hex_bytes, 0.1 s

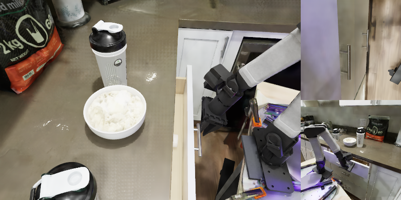R 184 627 400, -33 94 4, 93 34 -12, 15. Camera 493, 0 75 66, 100 0 0

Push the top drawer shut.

7E97A784D8407E57FEC85
